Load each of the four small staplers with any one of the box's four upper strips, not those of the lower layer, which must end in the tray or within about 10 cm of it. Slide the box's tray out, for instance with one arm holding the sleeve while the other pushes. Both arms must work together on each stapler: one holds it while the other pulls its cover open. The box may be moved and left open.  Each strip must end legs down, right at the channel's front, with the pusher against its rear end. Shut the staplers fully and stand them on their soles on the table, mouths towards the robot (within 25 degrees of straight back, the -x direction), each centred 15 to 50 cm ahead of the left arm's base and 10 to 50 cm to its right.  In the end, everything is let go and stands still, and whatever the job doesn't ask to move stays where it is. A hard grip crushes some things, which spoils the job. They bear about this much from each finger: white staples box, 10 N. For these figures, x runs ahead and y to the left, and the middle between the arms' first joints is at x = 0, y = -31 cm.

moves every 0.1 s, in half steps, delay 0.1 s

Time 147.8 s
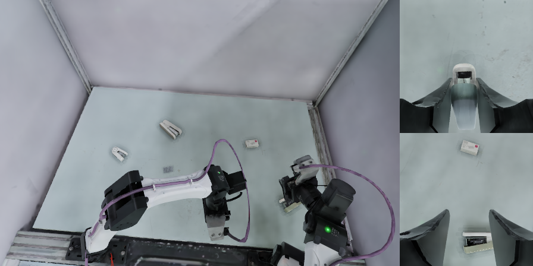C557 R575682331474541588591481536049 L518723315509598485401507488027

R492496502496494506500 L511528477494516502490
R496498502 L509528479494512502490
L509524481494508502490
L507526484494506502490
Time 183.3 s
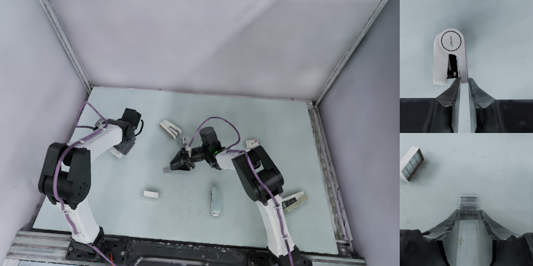C557 R473725358404519480480498598023 L423724374455584530546493588009

L500504498
L498504498
L498504498
L498504498
L498504498
L498504498
L498504498
R506492502496506494490 L502492494496504500492
R510488501489508489490 L503478490492508500492
R523484511485518479490 L515474489492520498492
R533476524482526471490 L528468497494532494492
R546460544486534465490 L542472494496544492492
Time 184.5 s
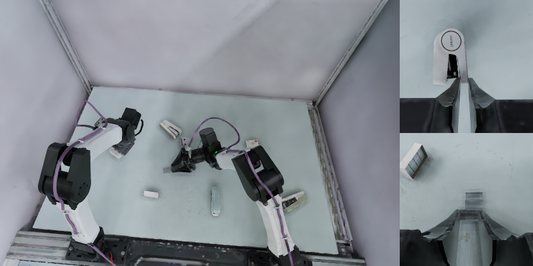C557 R475727356405523480481506598023 L423723373454584529548496587009

R557444557490540462490 L556474491493554488492
R562436569492542458490 L565480486493560488492
R566438567494542456490 L567492482491564488492
R571448558491540452490 L567500478491566488492
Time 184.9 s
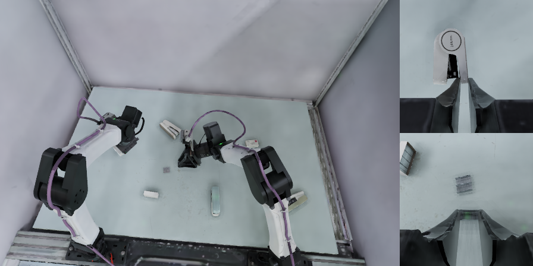C557 R482723362407537492498516599023 L428718373463586536565497576009

R579458546489538451490 L567502478493568488492
R584466536487536447490 L567500480497568488492
R590470529487534445490 L567496482499568490492
R591470523489532443490 L567494484501568490492
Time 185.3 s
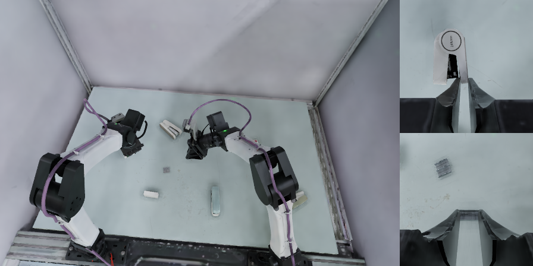C557 R491720369417556503517521596023 L435718369475588540583498555009

R595472517489530443490 L567494486504568492492
R599476511487526441490 L567496484504570492492
R600482507487524439490 L567496484506570492492
R602490505485522437490 L569494486508570492492
